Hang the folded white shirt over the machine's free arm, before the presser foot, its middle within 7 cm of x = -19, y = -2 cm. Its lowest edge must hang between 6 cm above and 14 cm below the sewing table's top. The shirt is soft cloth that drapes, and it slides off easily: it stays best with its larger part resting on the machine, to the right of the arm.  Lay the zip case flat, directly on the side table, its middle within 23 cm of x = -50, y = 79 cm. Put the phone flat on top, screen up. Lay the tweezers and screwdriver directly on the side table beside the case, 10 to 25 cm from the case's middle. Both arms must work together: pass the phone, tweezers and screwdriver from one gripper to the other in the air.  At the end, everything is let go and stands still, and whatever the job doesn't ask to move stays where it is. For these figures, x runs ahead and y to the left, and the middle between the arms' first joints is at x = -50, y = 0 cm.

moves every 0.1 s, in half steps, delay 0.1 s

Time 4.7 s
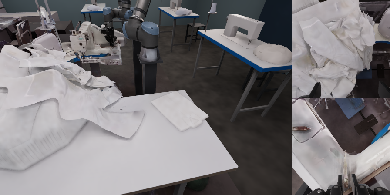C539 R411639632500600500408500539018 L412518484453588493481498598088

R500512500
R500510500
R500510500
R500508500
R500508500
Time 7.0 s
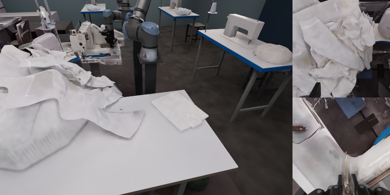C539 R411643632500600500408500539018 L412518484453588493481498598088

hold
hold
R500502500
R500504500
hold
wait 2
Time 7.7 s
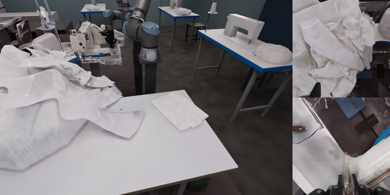C539 R411644632500600500408500539018 L412518484453588493481498598088

hold
hold
hold
R500502500
hold
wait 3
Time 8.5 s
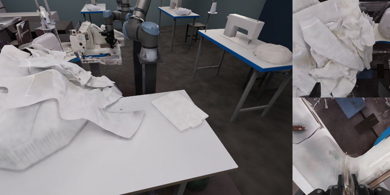C539 R411644632500600500408500539018 L412518484453588493481498598088

hold
hold
R502502501
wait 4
R500500500
R499498502
R499498502501498498482
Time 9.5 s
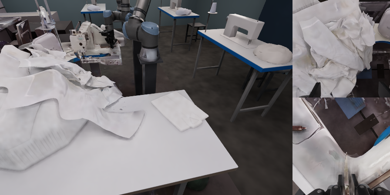C539 R411644632500600500408500539018 L412518484453588493481498598088

R500498500500498500482
R498498499500498500482
R499500497
R501500498500500500493
R501500498500500500493
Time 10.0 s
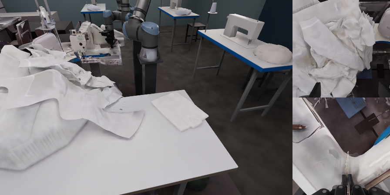C539 R411644632500600500408500539007 L412518484453588493481498598088

R500500500500500500493
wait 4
R500492500
R500484500
R500472500
R500462500
R500456500
R500454500
R500458500
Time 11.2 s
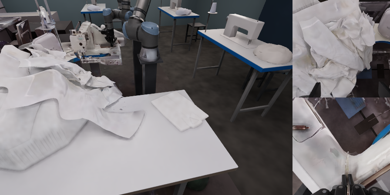C539 R411640632500600500408500539006 L412518484453588493481498598088

R500468500
R500480500
R500488500
R500494500
hold
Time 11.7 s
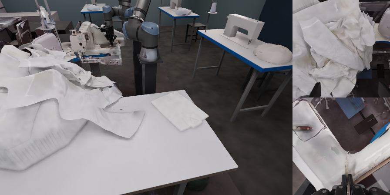C539 R411635632500600500408500539006 L412518484453588493481498598088

hold
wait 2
R499486466494494498493
R501442380480478497493
R520370274460456493493
R521378290464460494493
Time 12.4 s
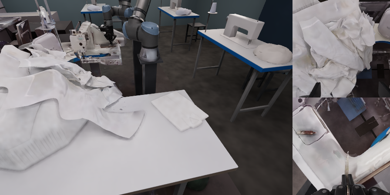C539 R411633627500600497407501536006 L412518484453588493481498598088

R557304228451442490493
R551342295463454492493
R590278269453442490493
R576326332463456492493
R602288330459450490493
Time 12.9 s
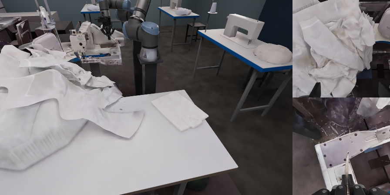C539 R417608591508597476401511509006 L412518484453588493481498598088

R581340382471464492493
R578352402473466493493
R555400438482478496493
R536436462488486498493
R520464479494492500493
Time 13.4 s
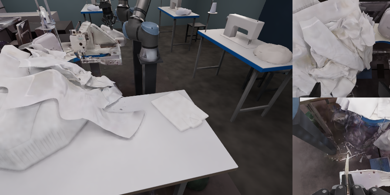C539 R429584573518592464402514489006 L412518484453588493481498598088

R510484489
R506492496
R503498497
hold
hold
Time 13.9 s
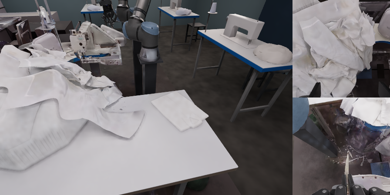C539 R431581571519591462402514486006 L412518484453588493481498598088

L499504504500502500500
L498514512501510498500
L495532526503520497500
L493552544504534493500
L493574565507548492500
L494594585510562491500
L496608604514574490500
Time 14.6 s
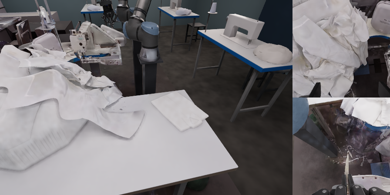C539 R431581571519591462402514485006 L412523488455589500493497600088

L500620623515584493500
L508626638518592496500
L516628651522596499500
L525628661525600502500
L534624668527602507500
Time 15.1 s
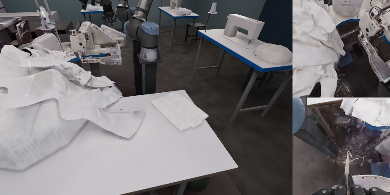C539 R431581571519591462402514486006 L412541507464590525536489593088

L543616671530600510500
L552608670533598515500
L560598666534592518500
L565586657535586520500
L566576647535578522500
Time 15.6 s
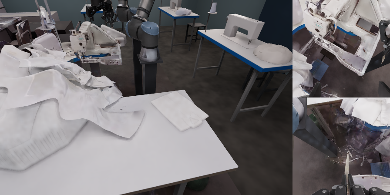C539 R431581571519591462402514486006 L418558532480582553578480560088

L566564635533570522500
L561554618531560521500
L555542599528550518500
L547532579522540516500
L535522558517528512500
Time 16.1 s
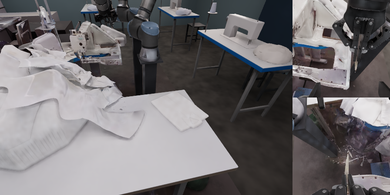C539 R431581571519591462402514486006 L427568551494570571595483525088

L523514537510518508500
L514508522507510504500
L507504511504506501500
L504502506
L503502503
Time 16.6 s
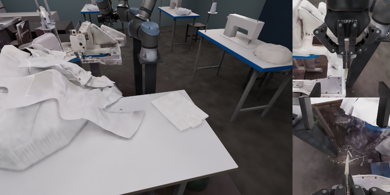C539 R431581571519591462402514486006 L431570557498566575598486515088

hold
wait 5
L496512511
L493538538
L493560563
L494564572
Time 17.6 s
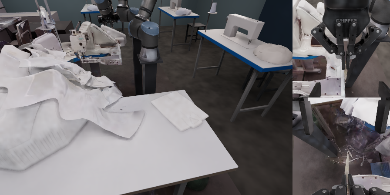C539 R431581571519591462402514486006 L431572559499566575598485514088

L497550558
L499534540
L499518523
L499508510
L499504504
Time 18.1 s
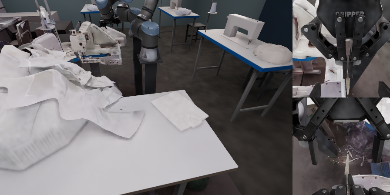C539 R431581571519591462402514486006 L431579567499566575598485514088

hold
hold
hold
L500500500500500500460
L499500502500500500460
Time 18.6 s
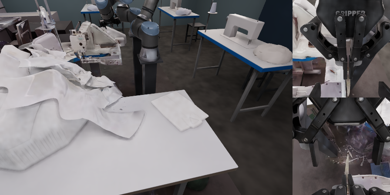C539 R431581571519591462402514486006 L430579567499566575598486514088

L501500503500500500460
L501502503
L501502503500500500460
L499502502500500500460
L499500502500500500460
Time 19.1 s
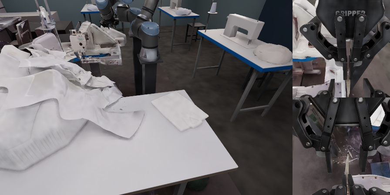C539 R431581571519591462402514486006 L431579567499566575598485514048

L500500500500500500460
L500500500500500500465
L500500500500500500480
L500500500500500500492
L500500500500500500493
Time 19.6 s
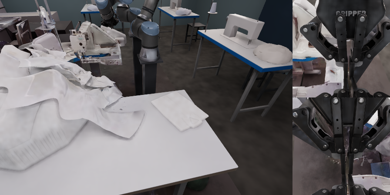C539 R431581571519591462402514486006 L430580567499566575598486514007

L500500500500500500495
L500500500500500500495
R497498501500500500515 L500500500500500500495
R497498501500500500515
R497496501500500500515
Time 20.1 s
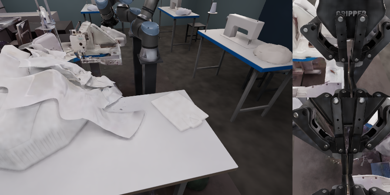C539 R431581571519591462402514486007 L430579567499566575598486514006

R499496502500500500515
R499490504501500498506
R499484508
R497474514
R495468520
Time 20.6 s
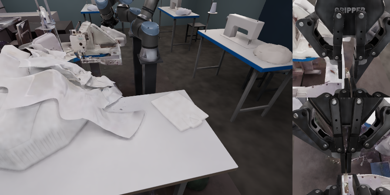C539 R430580571519591462402514486021 L430579567499566575598486514005

R494464523
R493462527
R494468523
R497478516
R499486510
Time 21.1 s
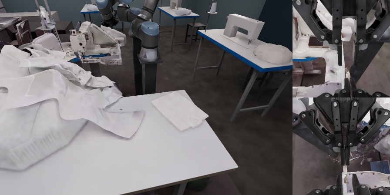C539 R429575575519591463402515486021 L430580567499566575598486514005

R501492504
R501496503
hold
hold
hold
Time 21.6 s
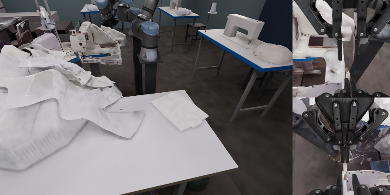C539 R429573576519591463402515486021 L430580567499566575598485514005

hold
L496498494
L481496481500494500495
L458492456502488501495
L431486424504482501495
L402484386503474503495
L380482345505466504495
L363482301506458506495
L356486252506452506495
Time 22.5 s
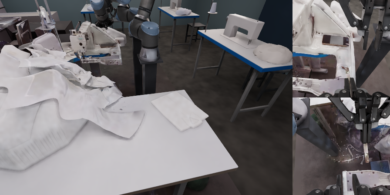C539 R429573576519591463402515486021 L419578555490564576596485524005

L390490296504462506495
L397496258506456506495
L408504217506452508495
L432506265504460506495
L446516213504454508495
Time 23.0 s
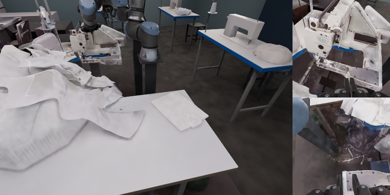C539 R429573576519591462402515486021 L402577520471561574588487545005

L468514284502466505495
L484524224504456508495
L495520287502466507495
L520534219503456510495
L524528282502466507495
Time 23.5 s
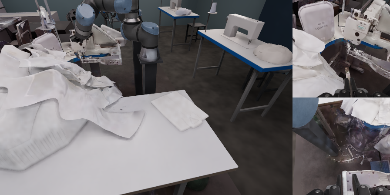C539 R429573576519591463402515486021 L396579483454559567577488563005

L557546215501454509495
L552538279502464507495
L594558217501454509495
L581546282500464506495
L631568228501454509495
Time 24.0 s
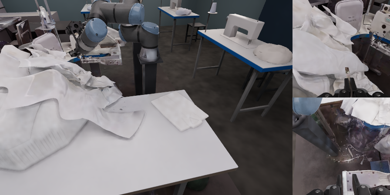C539 R429574576519591463402515486021 L403585445439556557563490577005

L609554292500464506495
L666578244499454508495
L636562306499464508495
L698588267499454510495
L659570326497464508495
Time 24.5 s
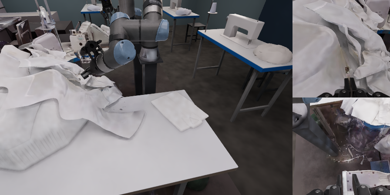C539 R429573576519591463402515486021 L422595410426553542545492589005

L721596299497454509495
L674574350498464506495
L735600331497456508495
L684578375498466506495
L744604366496458507495
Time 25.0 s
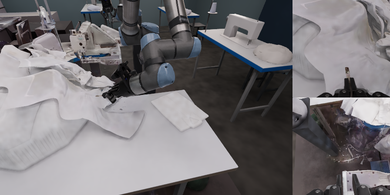C539 R429574576519591463402515486021 L451608383417550525526494596005

L690580402496468505495
L744604397496460507495
L690580427496468505495
L738602429496462507495
L682578450496470505495
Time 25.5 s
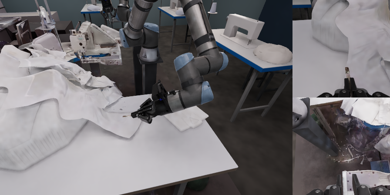C539 R429574576519591463402515486021 L483621367412547508507496600005

L722598455496464505495
L748612468494460504495
L702592478496468505495
L713598490494466504495
L704596502494468504495
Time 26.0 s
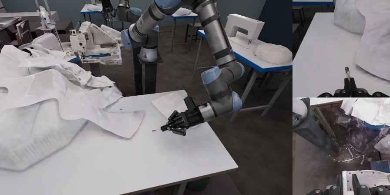C539 R429574576519591463402515486021 L516636360411545491488498599005

L697594510494468504495
L674584515495472502495
L633566514497478501495
L587544511497486501495
L551526507498492499495
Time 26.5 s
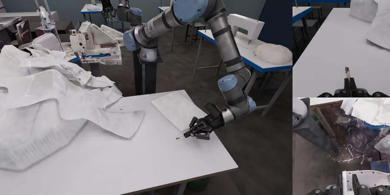C539 R429574576519591463402515486021 L542649361413543477474499596005

L527514503
L515506501
L509504499
L504502499
L504502499
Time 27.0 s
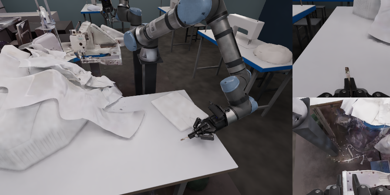C539 R429574576519591463402515486021 L547651362413543474471500596005

hold
hold
L498512499
L494522498
L492534497
L490540499
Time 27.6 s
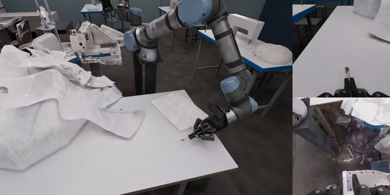C539 R429574576519591463402515486021 L547652362413543474471500596005

L490540499
L492536499
L494532498
L494524498
L496518499
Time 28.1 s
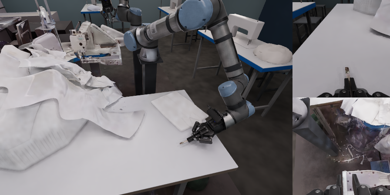C539 R429574576519591463402515486021 L547658362413543474471501596005

L496510499501500503517
L496504499501500503517
L496500499501500503517
L496496501502500501517
L497486501500500500506
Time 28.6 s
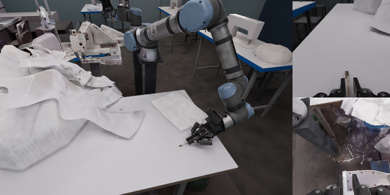C539 R429574576519591463402515486021 L546660362413542474471500596019

L497478501
L502466501
L506456500
L510452501
L512450502
